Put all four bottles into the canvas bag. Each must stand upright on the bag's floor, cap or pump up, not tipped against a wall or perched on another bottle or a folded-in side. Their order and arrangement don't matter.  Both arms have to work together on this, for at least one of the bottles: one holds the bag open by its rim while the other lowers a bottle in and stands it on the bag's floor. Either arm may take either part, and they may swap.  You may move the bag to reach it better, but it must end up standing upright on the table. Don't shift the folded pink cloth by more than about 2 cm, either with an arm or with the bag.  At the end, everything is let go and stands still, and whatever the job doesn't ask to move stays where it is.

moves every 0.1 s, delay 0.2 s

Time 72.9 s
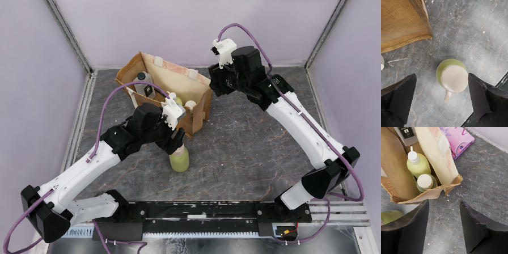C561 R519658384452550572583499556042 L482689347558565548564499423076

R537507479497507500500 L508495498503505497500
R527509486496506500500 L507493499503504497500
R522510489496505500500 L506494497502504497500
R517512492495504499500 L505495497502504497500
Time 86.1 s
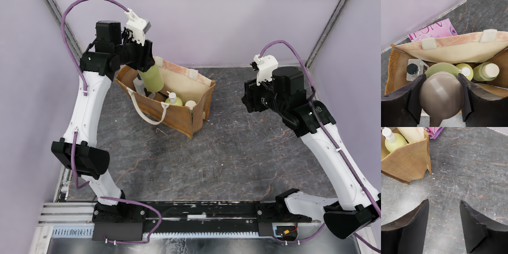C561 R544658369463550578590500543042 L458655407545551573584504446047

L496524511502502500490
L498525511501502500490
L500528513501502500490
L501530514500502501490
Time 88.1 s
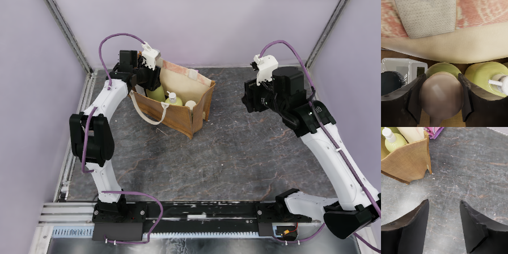C561 R544658369462550578590500543042 L457698419544561566583501444047

L503521498497501501490
L503517498496501501490
L503515498497501501490
L503512498497501501490
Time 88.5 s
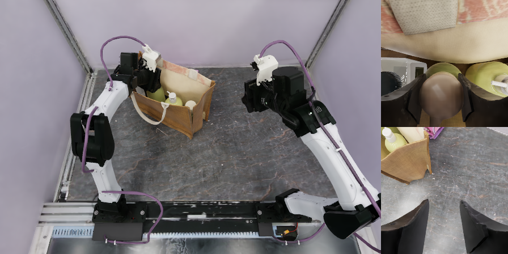C561 R544658369462550578590500543042 L458700419544561566583501444047

L503511497497501501490
L503511497496501501490
L503511497496501501490
L502511497496501501490
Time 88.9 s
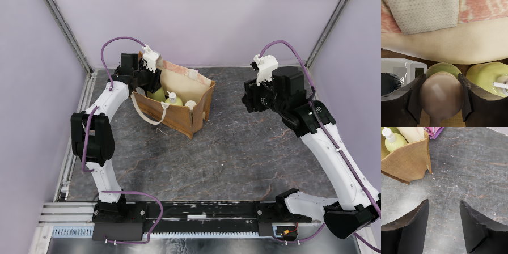C561 R544658369462550578590500543042 L458701420544561566583501444047

L502509496497501501490
L502505496
L501503496
L501503496
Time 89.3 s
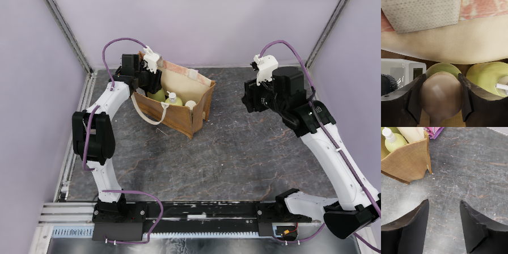C561 R544658369462550578590500543042 L458703420544562565582501443047

L501503496
L500502497
L500502497
L500502497
L500502497
L500502497
L500502497
L499502497
L499502497
L499502497
L499502497498500500515
L499502497498500500515
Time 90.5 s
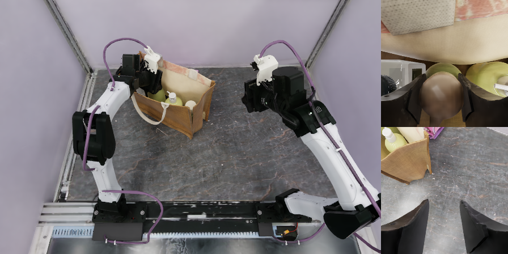C561 R544658369462550578590500543042 L458703420544562565582501443047

L499502498498500500515
hold
hold
hold
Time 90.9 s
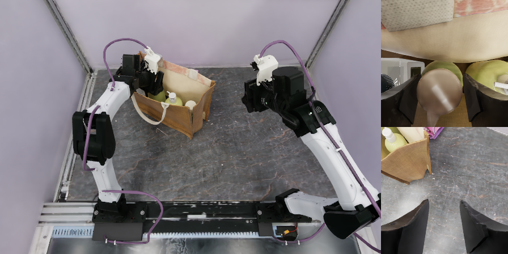C561 R544658369462550578590500543042 L458704419544563564582501443060

L500498502
L499490500
L498481498
L496466495500499500500
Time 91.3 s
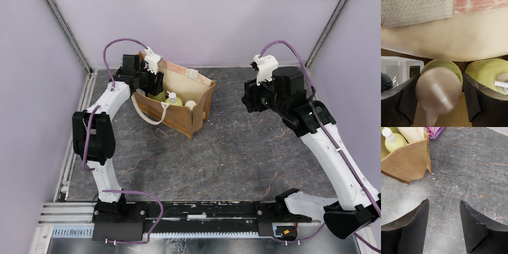C561 R544658369462550578590500543042 L458704419544564563582500443061

L493452491
L490438487
L487430482501498500500
L483430476501499499500
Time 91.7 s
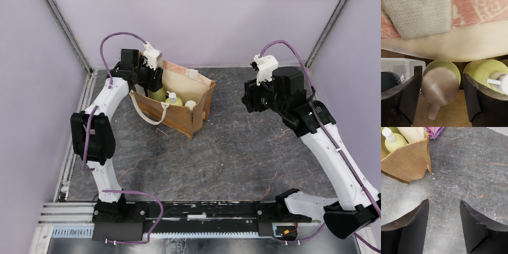C561 R544658369462550578590500543042 L458693419544563564582500443061

L481435471500500499500
L477442468499500498500
L474445467499500498500
L481466473
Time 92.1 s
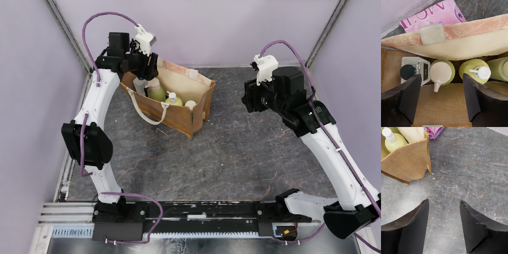C561 R544658369462550578590500543042 L455670414545559567582502443061

L488484481
L494500488497501501500
L496507494496501501500
L495505498
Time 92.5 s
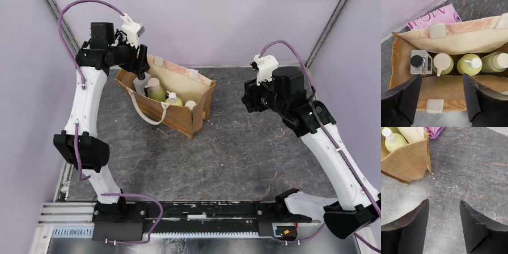C561 R544658369462550578590500543042 L452660407546558567582500443061

L495503500
L495502502
L496502503
L498503503
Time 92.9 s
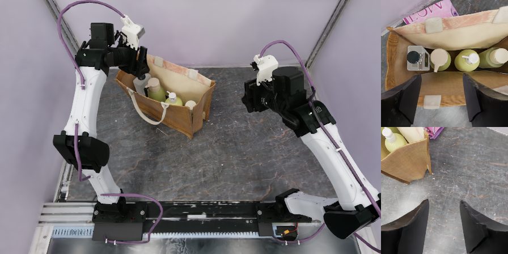C561 R544658369462550578590500543042 L451660406547559566582499443061

L499503502
L500503502
L500503502
L500503502
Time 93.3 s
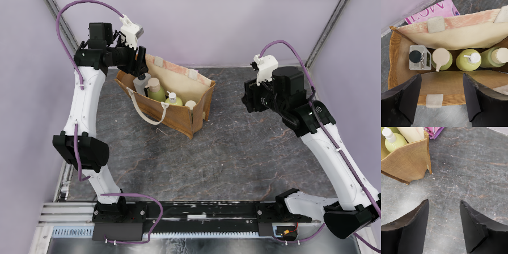C561 R544658369462550578590500543042 L451660406546559566582500443061

L500503502
L500503502
L500502502
hold
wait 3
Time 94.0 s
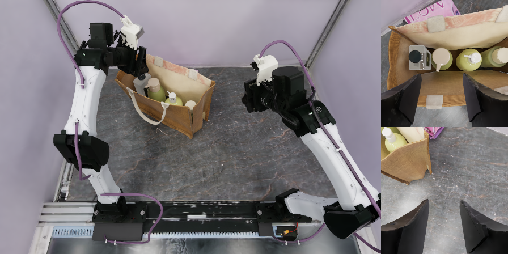C561 R544658369462550578590500543042 L451661407546560565582500443061

hold
hold
hold
hold
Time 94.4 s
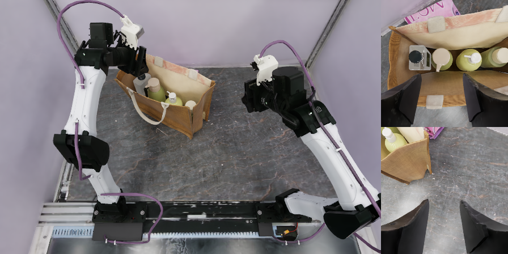C561 R544658369462550578590500543042 L451661407546560566582500443061

hold
hold
hold
hold
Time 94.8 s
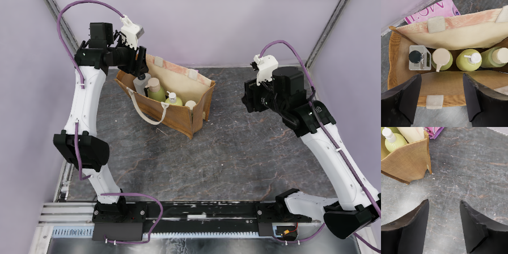C561 R544658369462550578590500543042 L451661407546560566582500443061

hold
hold
hold
hold
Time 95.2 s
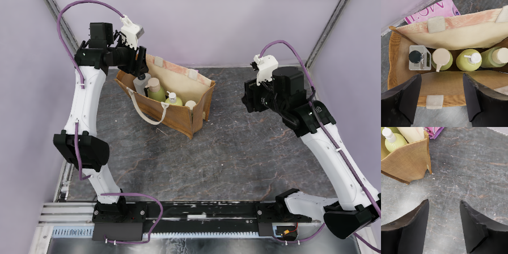C561 R544658369462550578590500543042 L451661407546560566582500443061

done
